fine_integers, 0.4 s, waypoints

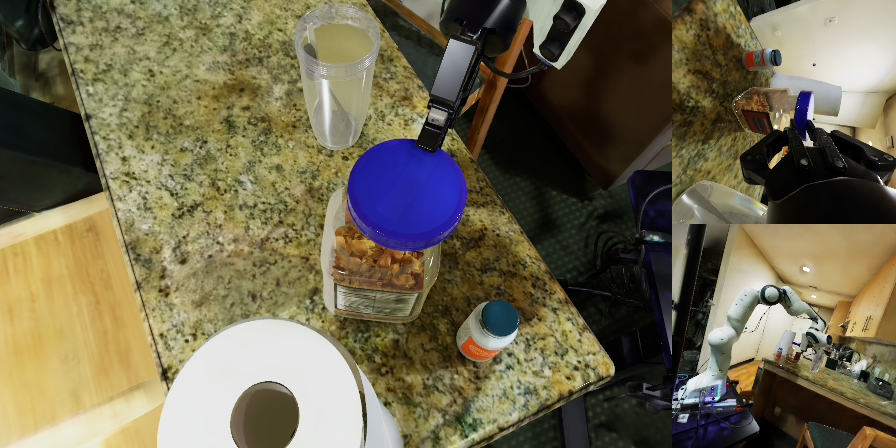R 640 -18 195, 33 86 -38, 15 35 92, 24. Camera 710 292 626, 4 -44 -90, -100 -8 0
64022,-1823,19516,4628,24128,16191,2400

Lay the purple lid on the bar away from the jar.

56167,-7562,19355,5934,23292,15613,31
